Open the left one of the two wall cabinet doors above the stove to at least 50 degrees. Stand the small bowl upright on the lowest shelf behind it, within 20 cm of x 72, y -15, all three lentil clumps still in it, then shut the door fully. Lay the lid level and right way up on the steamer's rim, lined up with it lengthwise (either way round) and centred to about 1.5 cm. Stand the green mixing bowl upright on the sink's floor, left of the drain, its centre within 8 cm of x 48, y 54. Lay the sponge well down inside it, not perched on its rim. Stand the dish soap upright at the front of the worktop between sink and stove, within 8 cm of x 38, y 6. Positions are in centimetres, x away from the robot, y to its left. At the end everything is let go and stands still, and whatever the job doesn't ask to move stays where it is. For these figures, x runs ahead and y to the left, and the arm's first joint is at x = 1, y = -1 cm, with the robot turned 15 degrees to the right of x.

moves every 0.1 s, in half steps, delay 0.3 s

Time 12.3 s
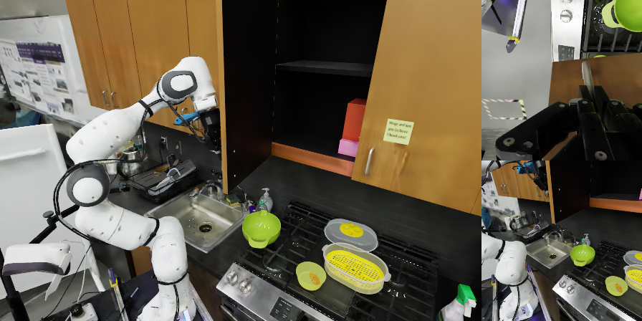C525 R482602465529593476562501579011e386601418

R504496497
R504496497500498498526
R504496497500498498526
R504496497500498498525
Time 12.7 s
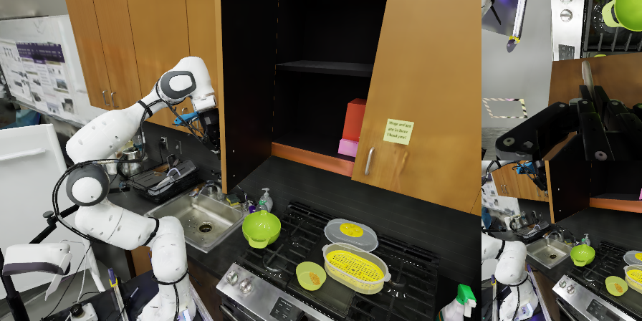C525 R482602465529593476562501579011e386601419

R503502494500500500514
R505508495
R506510497
R506512497
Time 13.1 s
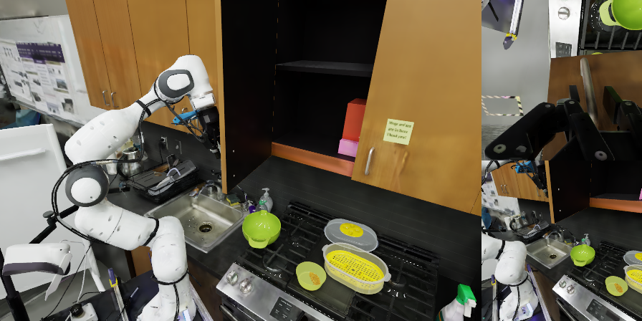C525 R481600466532592477560499580037e385602419

R504510498
R504508500
R502504502
R502500502
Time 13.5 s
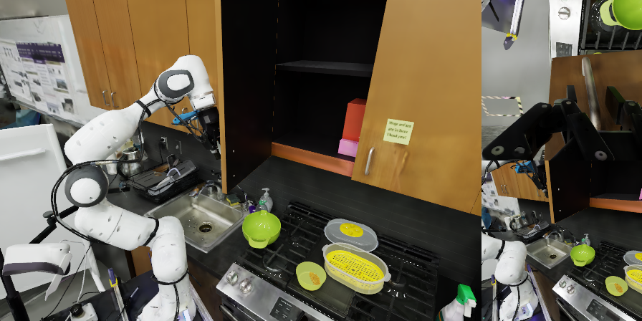C525 R482601465531592477560500580037e385602419

hold
hold
hold
hold
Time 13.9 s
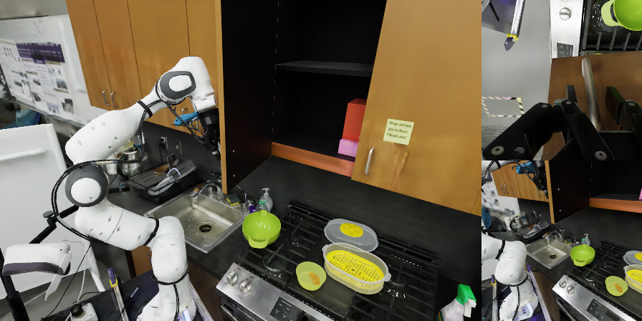C525 R483602465531592477561500580037e385602419

R485498508
R470498512
R448488510503496506500
R429478505503492512500
R411460487506482521500
R403446472509474529500
R407436454512466536500
R414434445513462540500
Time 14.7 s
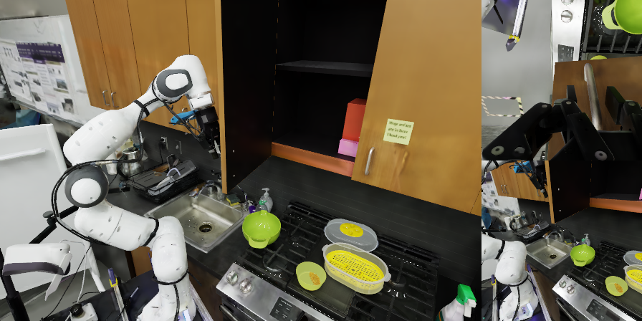C525 R476600466529593477558502581037e386602417

R441446440515458538500
R465460439516458536500
R494482437516458532500
R512496435519458528500
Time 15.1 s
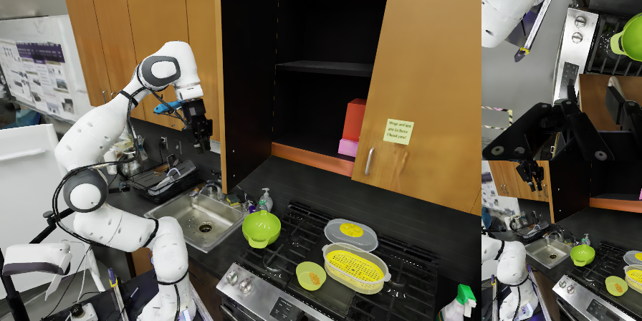C525 R465591457519597486545504589037e388601412

R522508434519458526500
R525514430521458525500
R523518430521458523500
R523520428521460523500
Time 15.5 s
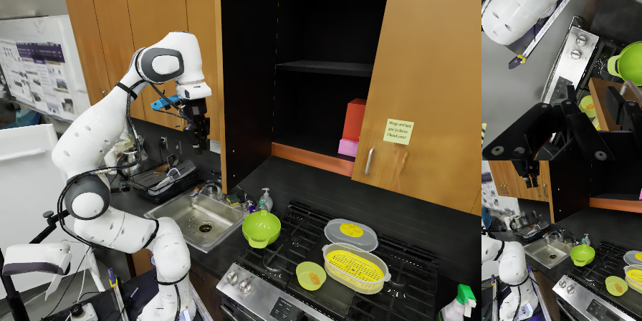C525 R468589446509600497527500596037e393599405

R528528435520460521500
R531534441518460516500
R541548461515462510500
R549560476512464503500
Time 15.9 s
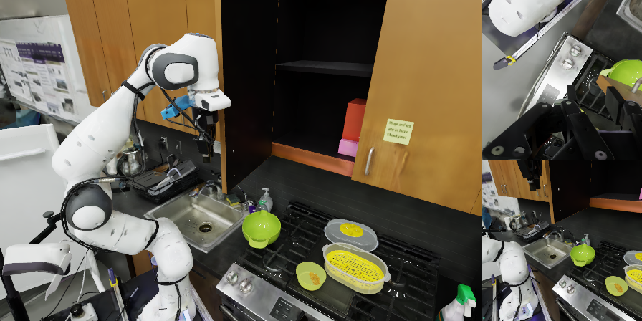C525 R474591435499600510510491599037e397599398

R543554491508470499500
R542560503508474497500
R543566509509474493500
R547570510509476491500
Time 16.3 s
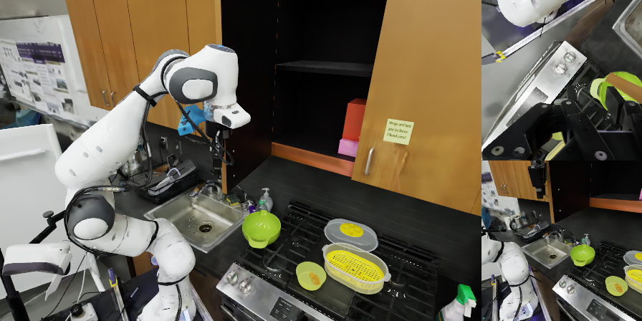C525 R482598429492598516494484599037e401599392

R549576510509474489500
R551578510509474489500
R547576510509474489500
R549578512510476487500
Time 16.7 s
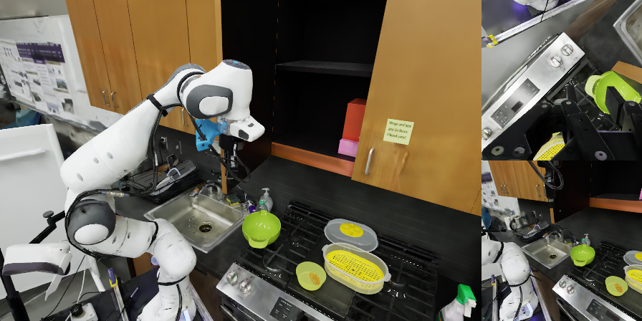C525 R491607431493598518484481597037e402600389

R549578512510474487500
R547574514510476487500
R549574514509474489500
R551574514511474489500
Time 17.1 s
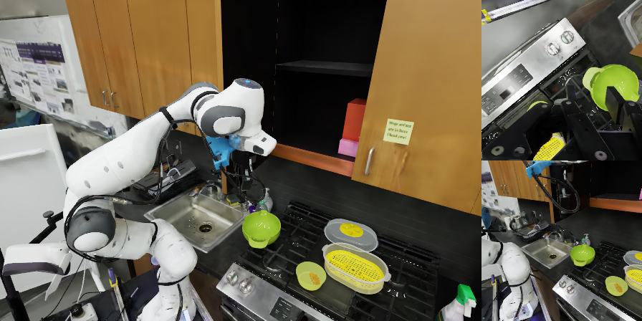C525 R500618433497598521473479594037e403601386

R551572514511476489500
R551574514511476489500
R553574514509474489500
R551572514509476489500
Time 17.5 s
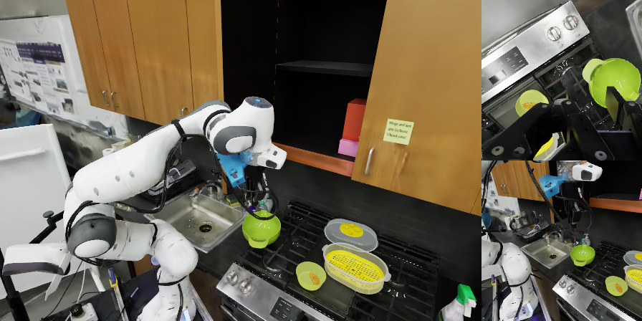C525 R510628434499597524462477590037e405602383

R552572516509476489500
R556572517509476489500
R556570517509476489500
R554572517508474487500
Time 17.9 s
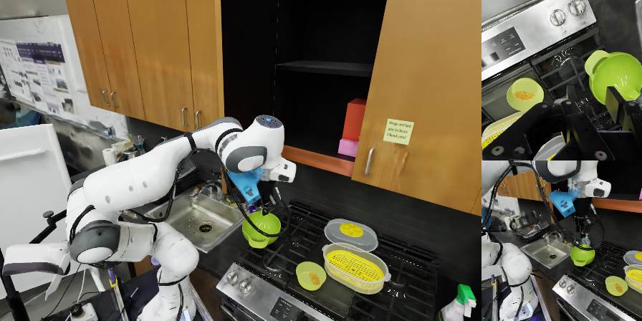C525 R518639436501596528452476584037e408603380

R554576517508474485500
R548574516508476485500
R544578517506476481500
R540582517507476475500
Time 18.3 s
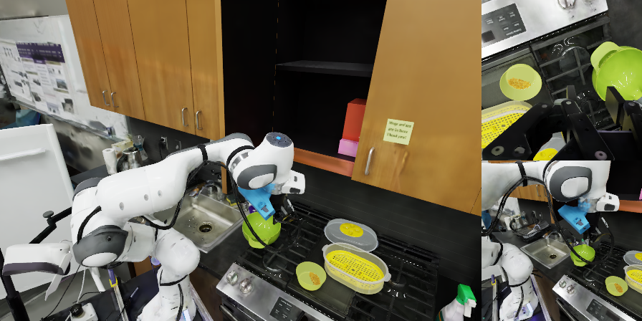C525 R527650438504595532441477578037e412602378

R534578518507478475500
R528580520507476473500
R526582519508476469500
R524578521510476469500
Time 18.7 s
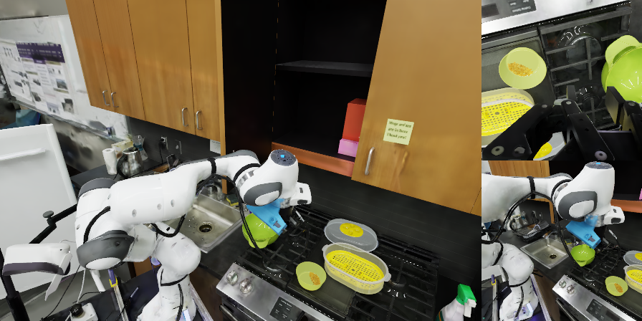C525 R535662440511593534432482571037e415603376

R521580523510476469500
R521580525512476467500
R519574524512476469500
R519576524510476467500
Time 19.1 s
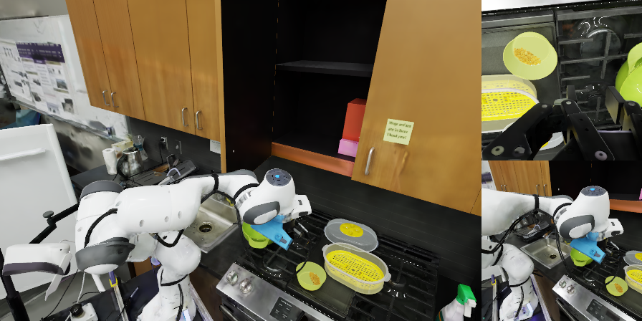C525 R541675441521591537423492563037e416604374

R523578523510476467500
R523576523508478469500
R524576521508478471500
R524570517505480474500
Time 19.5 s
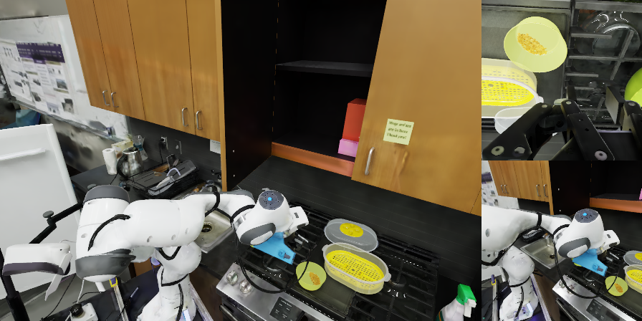C525 R545686444531585543416503555037e419605371

R523562513503484476500
R521552511502486480500
R515538508502490486500
R513530506501492488500
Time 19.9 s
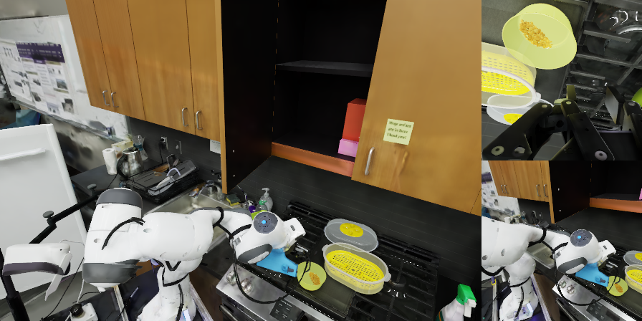C525 R548697446538578549413513547037e426606369

R511526505501492488500
R510524503501492490500
R508524503501494490500
R508522503501494492500
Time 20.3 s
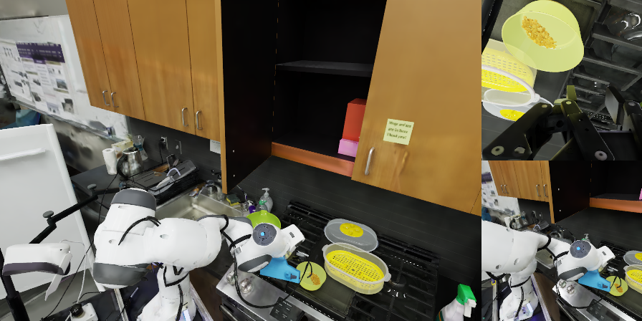C525 R551702447541575552412518543037e433606368

R507522505501494492500
R505520505501494492500
R506514503501496494500
R504510500
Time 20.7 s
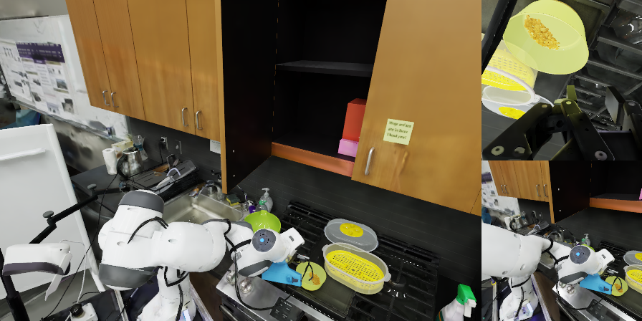C525 R552705448542573553411521541037e437607367

R502506498
R502504498
R502504498
R502504498
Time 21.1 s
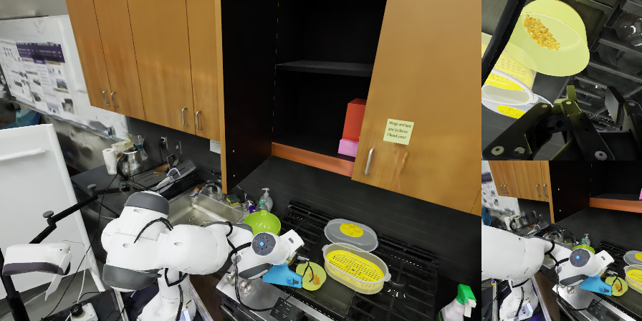C525 R552706448543572554411523540037e439607367

hold
hold
hold
hold
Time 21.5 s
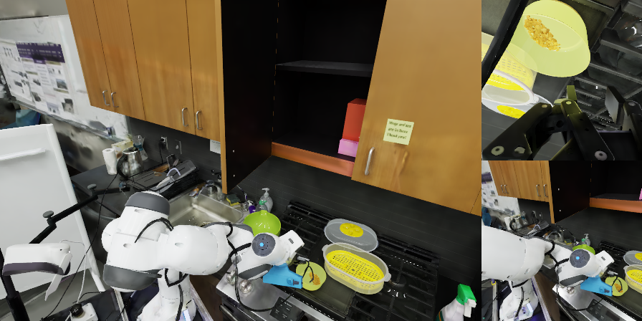C525 R552707448543572554411523540037e439607367

hold
R506512503
R509524507500498498500
R517540512
R522552515500496498500
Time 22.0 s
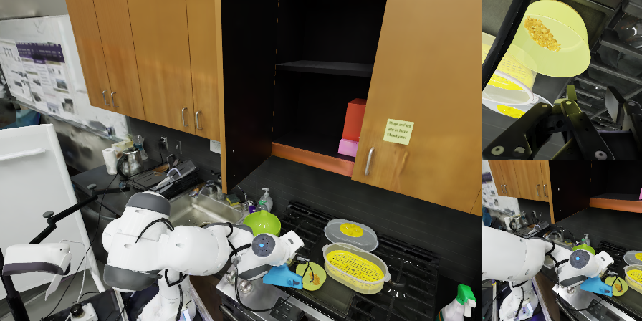C525 R552707448543572554411524540037e441607367

R524554515
R523550513
R521540511
R517532506
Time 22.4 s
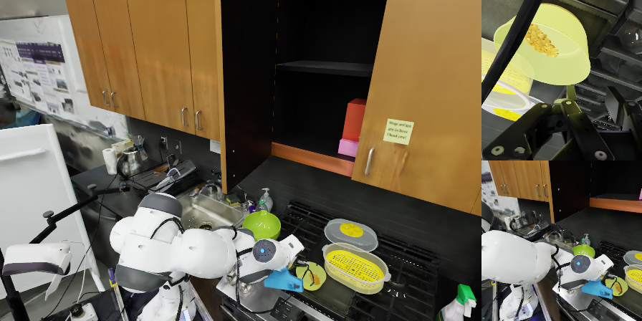C525 R554714450543571556411524539037e449608367

R516526504
R512522501
R510520501
R510518503
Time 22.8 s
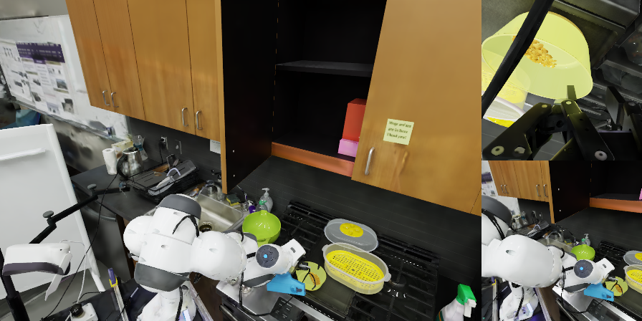C525 R556720452543571556411525538037e457609368

R510518503
R510518503
R510512501
R508506499
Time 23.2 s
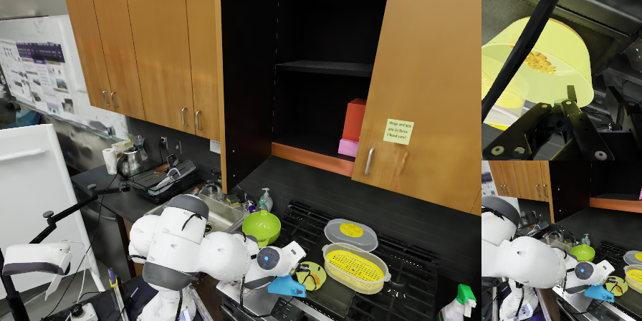C525 R557723453543571556411525537037e461610369

R506502499
R504502497
R504502497
R504502498
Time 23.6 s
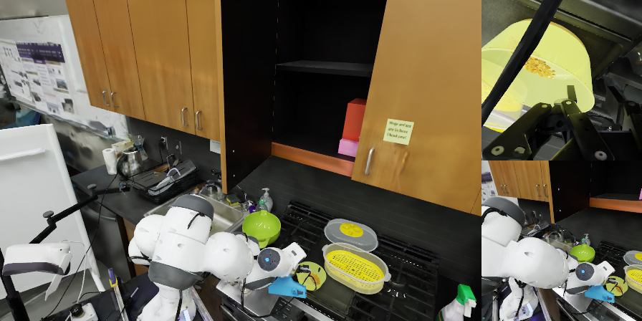C525 R557724453543571556411525537037e464611370

hold
hold
hold
hold
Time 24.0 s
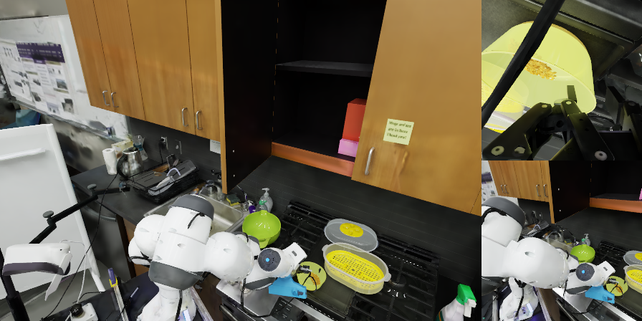C525 R558724453543571555411525538037e464611370

R500500500502500500464
R500500500502498500464
R500500500502498500468
R498498500502500500479
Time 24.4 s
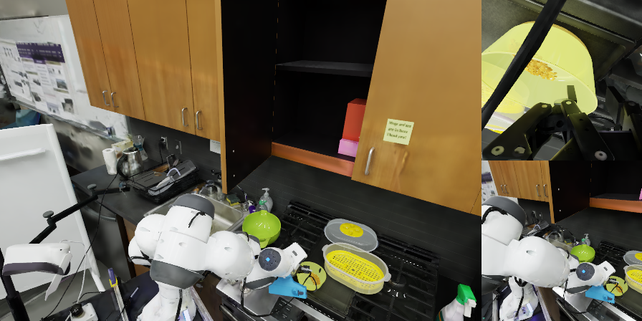C525 R558724453543571555411525538033e464610370

R498500500502500500489
R498500502502500502495
R498500502502500502495
R498500502502500502495
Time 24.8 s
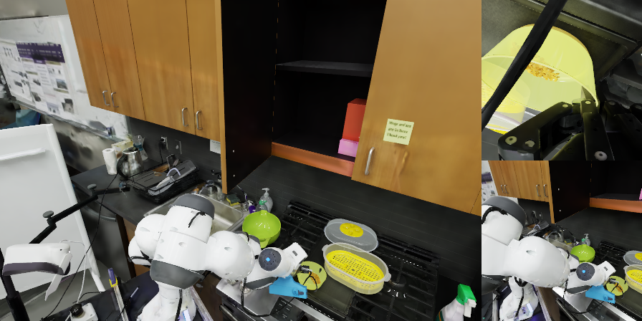C525 R558724453543571555411525538006e464610370

hold
R498478502
R498458500
R498420500
R496392502
R493370509500498502495
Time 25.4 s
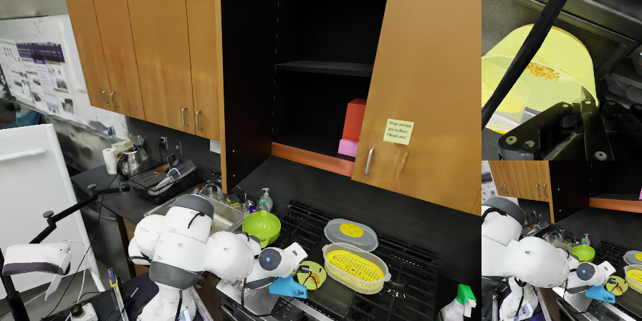C525 R558723453543571556411524538006e461610370

R490360517
R488356531502494502495
R491354541502494502495
R492352549503492504495
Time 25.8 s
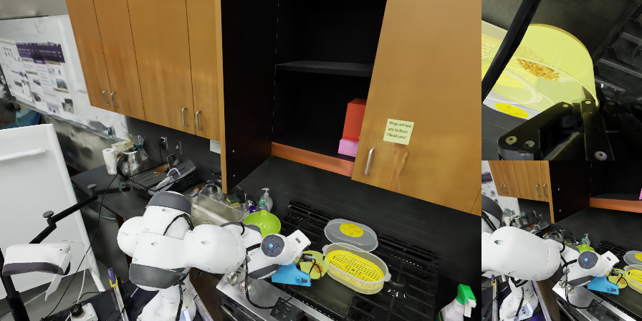C525 R559704454543571556410525537006e449608368

R493352556503492504495
R493352558503490504495
R491356557501490506495
R491358557501490506495
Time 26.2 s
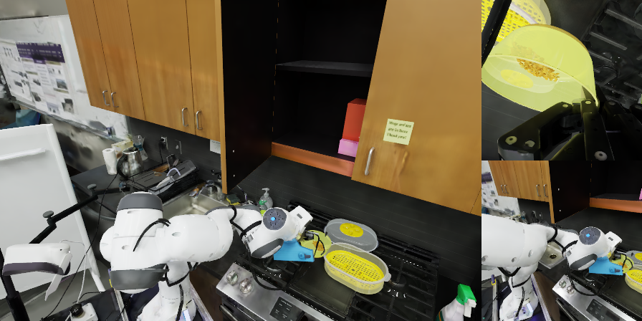C525 R560681460541570558409526533006e438608366

R493358560499492506495
R494360564499492508495
R496360568499490508495
R497362572499490508495
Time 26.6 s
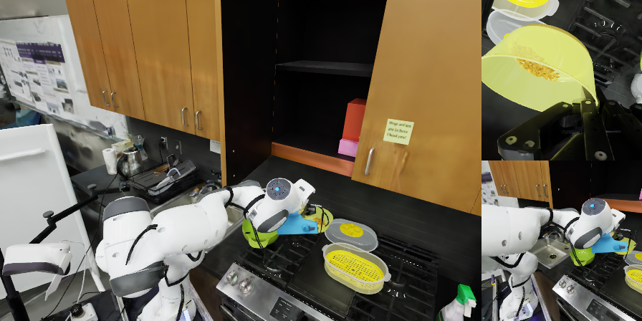C525 R559658466539570560408527529006e435609365

R499362572499490508495
R499366576497488508495
R500368579495484507495
R502374587493480507495
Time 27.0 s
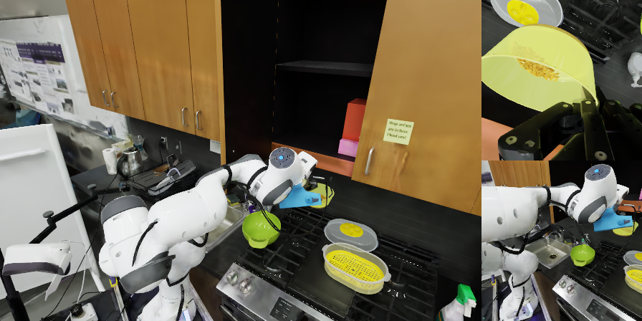C525 R559634473536569563407526524006e438608366

R503378593493476505495
R508396602491474505495
R513414606492474503495
R525446612490480503495
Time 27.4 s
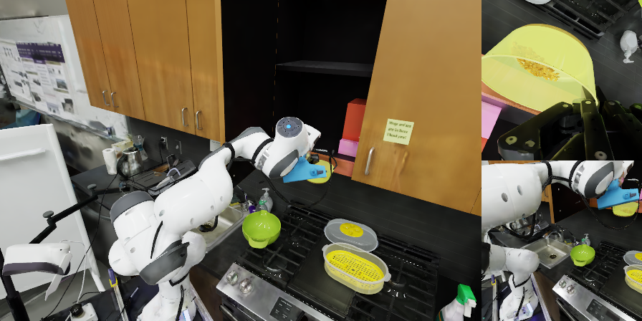C525 R558613481529568567404525516006e446605370

R530470616490484501495
R534488621490486501495
R535496623490488501495
R535498623490488499495
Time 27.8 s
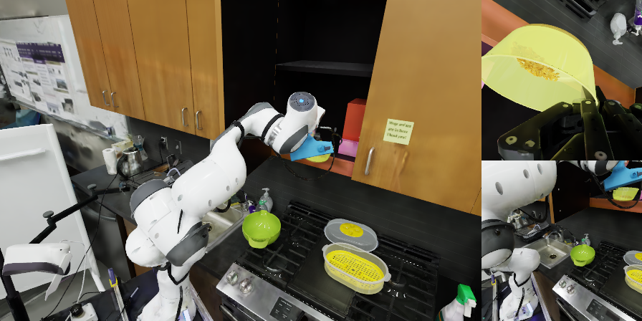C525 R559601492521568570403524505006e456601379

R534496621490490499495
R530496616490490499495
R525496608492492497495
R516494587492494497495
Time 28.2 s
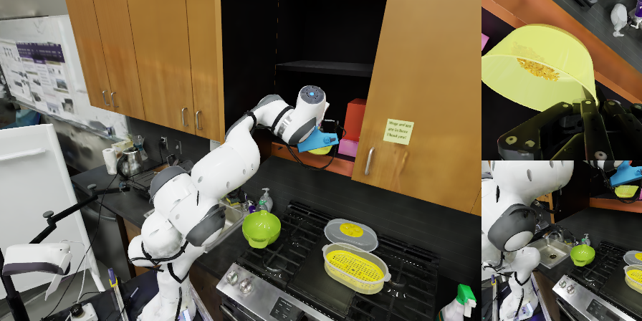C525 R565601506516569571403523499006e465597390

R509500574492496497495
R504506563492496497495
R501510559492496497495
R496512550494498497495
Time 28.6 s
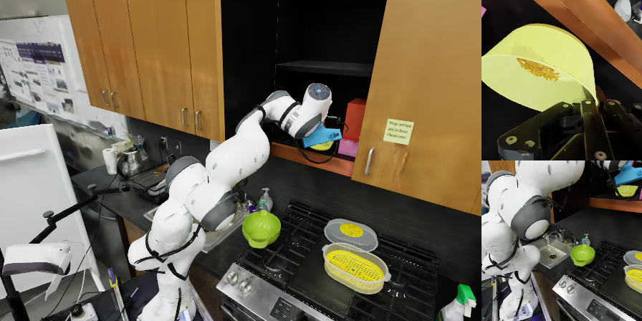C525 R569601517513569571403523496006e472596400

R493512543494498497495
R491510539495498495495
R493512539497500496495
R491508539
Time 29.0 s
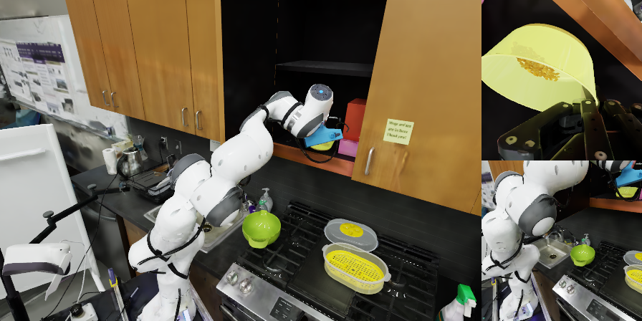C525 R571604521512570570403522494006e474596403

R491512537
R491514537
R491514537
R491510537
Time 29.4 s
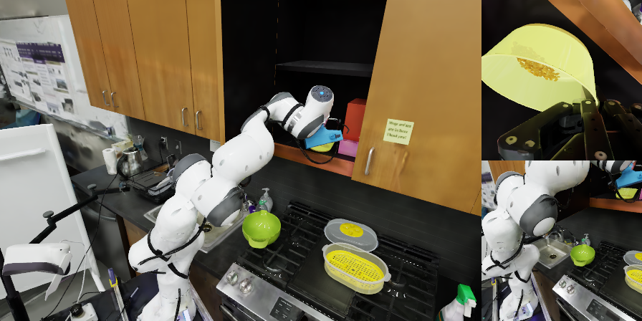C525 R571606521511570570403522494006e474596403

R490508535
R490508533
R490508533
R490508533
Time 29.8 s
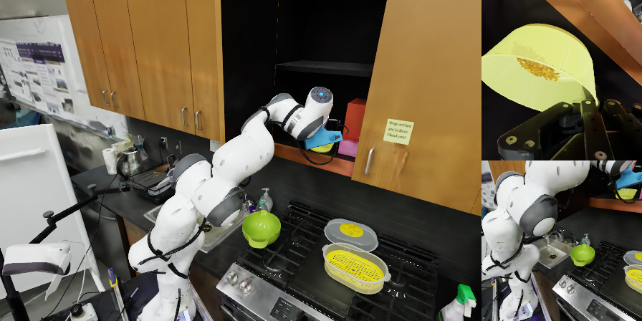C525 R571606521512570570403522494006e474596403

R488508531
R491506523
R497504512
R502502502
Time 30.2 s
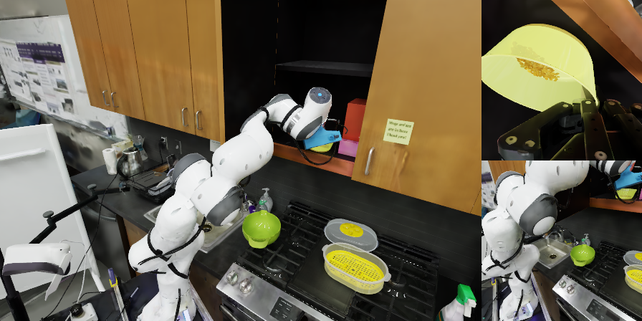C525 R571607524513570570403523494006e474596404

hold
R502500496
R502500496
R502500496500500502527
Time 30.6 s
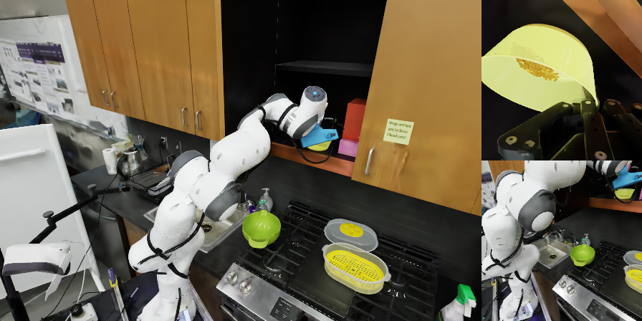C525 R570607526514571569403525494006e473595406

R501500494500500502527
R500500496500498502524
R496494500500498500514
R492492503500498500505
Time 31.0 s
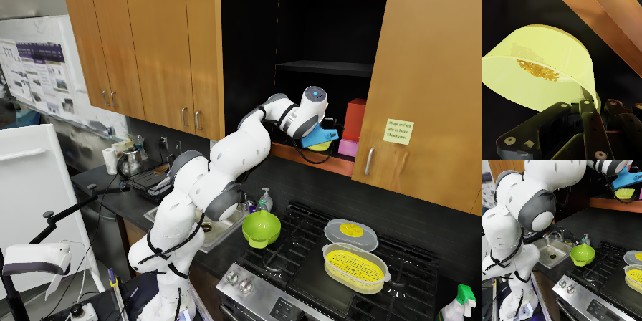C525 R571608525514571569403524495018e473595406

R492492501
R494492499
R496492498
R496494498
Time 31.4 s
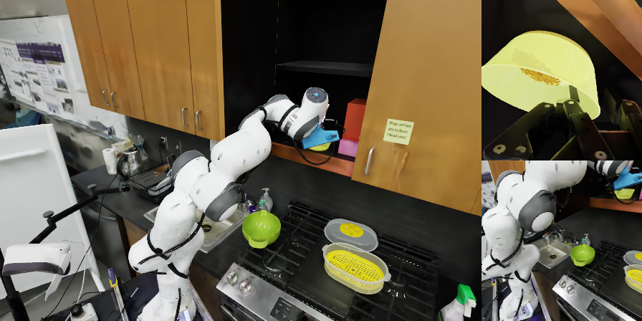C525 R571608526514571569403524494033e473595406

R498498498
hold
hold
hold
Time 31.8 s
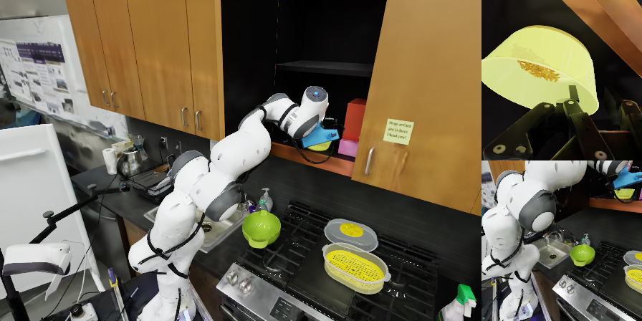C525 R570607526513571569403524494033e473595406

hold
hold
hold
R497480490
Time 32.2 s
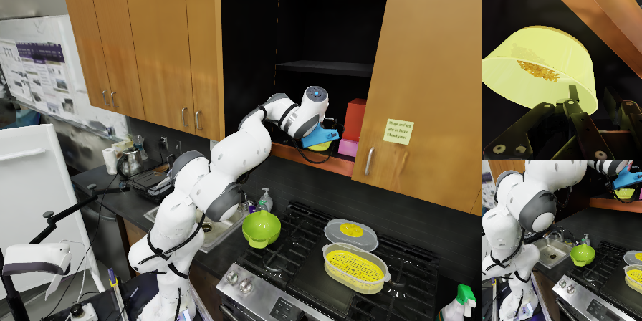C525 R570607525513571569403524494033e473595406

R494458481
R488436462502502504467
R486424446501506506467
R478432431501510510472
